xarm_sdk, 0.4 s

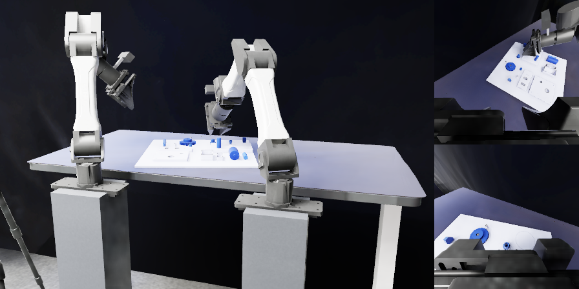R 514 44 55, 75 43 -50, 49 -87 0, 36. L 385 336 164, 51 -53 -67, -71 -71 2, 73. Camera -881 -338 343, 94 25 -22, 26 -97 0
right.set_servo_cartesian([514.1, 44.1, 55.3, -179.7, -60.1, 29.4])
right.set_gripper_position(418)
left.set_servo_cartesian([384.5, 335.6, 164.4, 178.2, -47.9, -43.6])
left.set_gripper_position(835)

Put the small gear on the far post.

right.set_servo_cartesian([516.9, 49.2, 50.7, -179.0, -60.9, 29.0])
right.set_gripper_position(432)
left.set_servo_cartesian([387.5, 333.6, 171.4, 178.5, -49.3, -44.4])
left.set_gripper_position(849)
